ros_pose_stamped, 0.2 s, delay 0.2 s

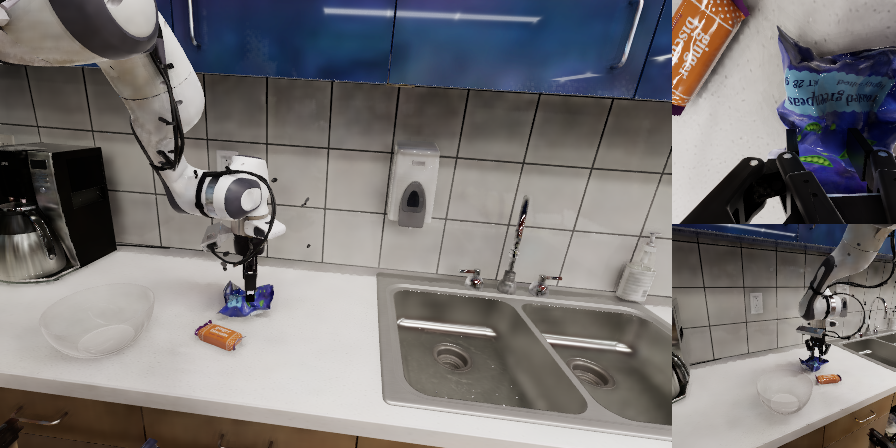R 651 -96 59, -3 0 -100, 93 36 -2, 41. Camera -72 -358 499, 95 7 -31, 9 -99 6
pose: {position: {x: 0.6512, y: -0.0962, z: 0.0589}, orientation: {x: -0.567, y: -0.823, z: 0.006, w: 0.012}}
gripper: {position: 0.0406}

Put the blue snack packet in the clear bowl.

pose: {position: {x: 0.6561, y: -0.0964, z: 0.0472}, orientation: {x: -0.567, y: -0.824, z: 0.000, w: 0.000}}
gripper: {position: 0.0412}
